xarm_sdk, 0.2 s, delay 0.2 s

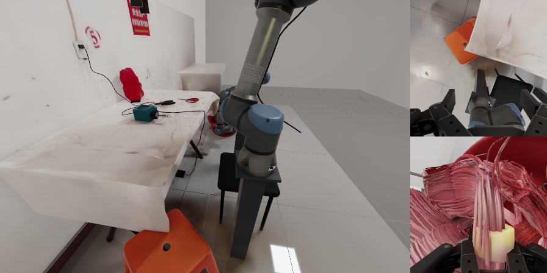R 165 -1034 225, 1 -88 -48, -39 44 -81, 31. L 334 512 1215, 0 0 -100, 31 -95 0, 86. Camera 121 932 1159, 14 -84 -52, -99 -16 0
right.set_servo_cartesian([165.0, -1034.0, 225.1, -120.6, -19.8, -167.7])
right.set_gripper_position(302)
left.set_servo_cartesian([333.7, 512.1, 1214.7, -179.9, 0.1, 18.3])
left.set_gripper_position(839)

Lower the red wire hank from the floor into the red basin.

right.set_servo_cartesian([174.2, -1029.0, 225.4, -121.6, -22.1, -165.6])
right.set_gripper_position(0)
left.set_gripper_position(841)
